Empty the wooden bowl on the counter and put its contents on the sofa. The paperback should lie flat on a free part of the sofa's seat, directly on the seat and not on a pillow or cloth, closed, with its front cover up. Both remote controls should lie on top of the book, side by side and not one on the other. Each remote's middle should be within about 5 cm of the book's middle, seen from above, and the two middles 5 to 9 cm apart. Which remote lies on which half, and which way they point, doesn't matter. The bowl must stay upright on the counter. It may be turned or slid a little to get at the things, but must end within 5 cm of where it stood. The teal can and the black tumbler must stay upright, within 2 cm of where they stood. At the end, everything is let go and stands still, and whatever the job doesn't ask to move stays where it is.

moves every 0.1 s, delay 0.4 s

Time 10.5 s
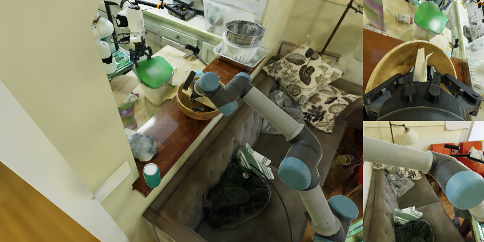C551 R520709467486579560547452574041

R501497501500500500481
R501497501501500500481
R501497500500501501481
hold
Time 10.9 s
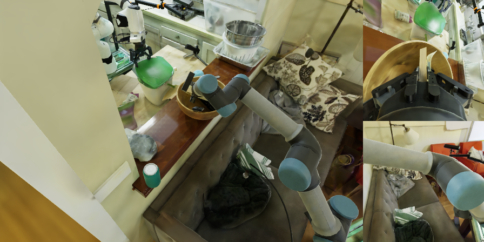C551 R521709468488577563544448573019

R500497500
hold
hold
R500495498501499499490
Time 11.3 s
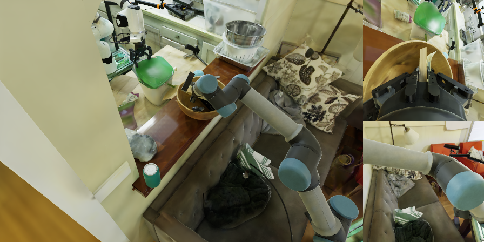C551 R521708468488577563544447573019

R500489496502499498490
R500484494503499498490
R500484494503499498490
R499489495
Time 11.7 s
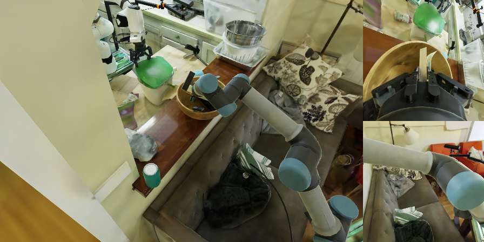C551 R521708468487577563545447573019

R500488495503499498490
R500488495504499499490
R500486494505499498490
R501484493504499498490
